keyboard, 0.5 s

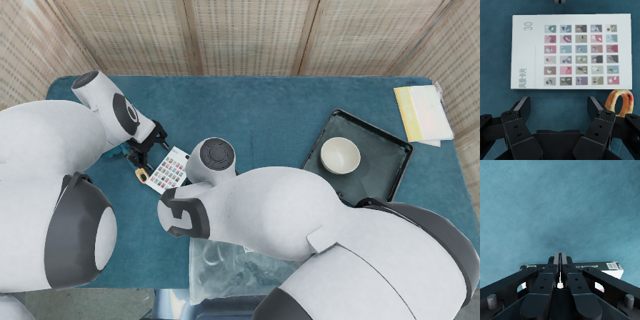R -132 829 274, -28 95 16, -52 -1 -85, 1. L -254 844 351, 27 94 -18, -52 -1 -85, 70. Camera 863, 1 93 37, 100 -1 0

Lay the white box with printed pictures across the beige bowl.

R> x1
